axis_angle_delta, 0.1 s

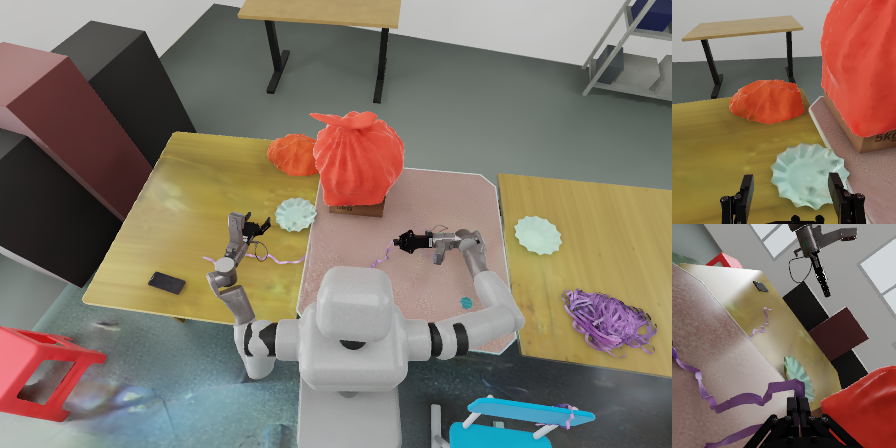R 409 -173 172, 3 99 -11, 61 7 79, 2. L 471 338 255, 93 -26 -25, -28 -96 -4, 70. Camera -189 19 1307, 51 3 -86, 1 -100 -2

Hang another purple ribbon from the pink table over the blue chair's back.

right position: -1.6 -6.2 1.8; rotation: -0.22 -0.31 -0.93 5.9; gripper: 0.0
